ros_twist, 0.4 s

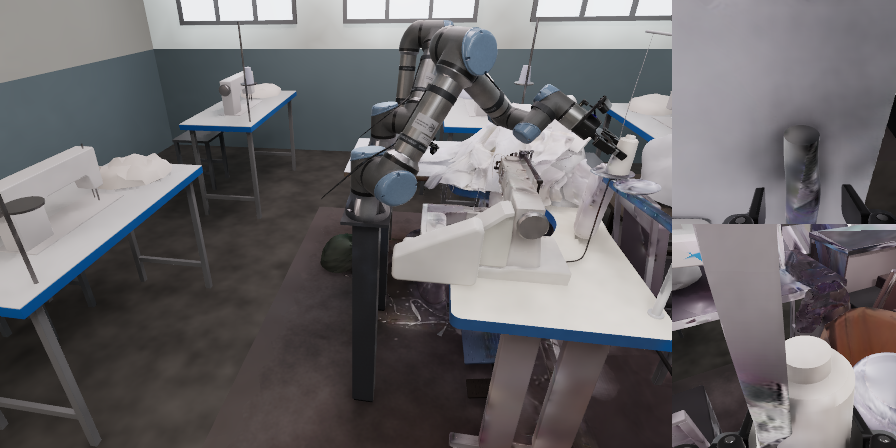R 793 -176 341, 78 -36 -50, -42 -91 0, 59. L 108 560 -13, -42 1 -91, 0 -100 0, 55. Camera 144 -1607 812, -17 86 -48, 98 18 -2

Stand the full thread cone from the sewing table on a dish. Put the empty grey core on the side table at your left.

right_twist: {linear: {x: -0.001, y: -0.001, z: 0.000}, angular: {x: 0.00, y: 0.01, z: 0.00}}
right_gripper: {position: 0.088}
left_twist: {linear: {x: 0.018, y: -0.001, z: 0.038}, angular: {x: 0.00, y: 0.00, z: 0.00}}
left_gripper: {position: 0.087}
